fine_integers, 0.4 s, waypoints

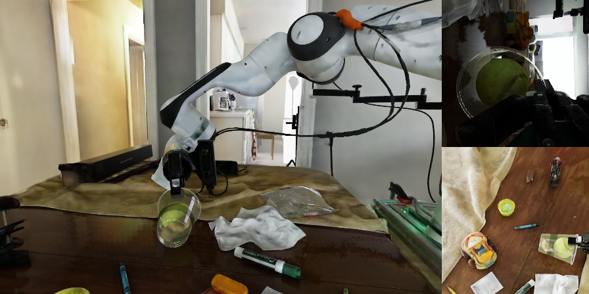R 590 46 95, -30 94 -15, 4 17 99, 5. Camera 404 543 283, 17 -97 -17, -98 -18 0
59037,4642,9520,2450,-21901,-18599,488

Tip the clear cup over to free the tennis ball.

58442,5741,9664,3068,-24341,-16140,1923
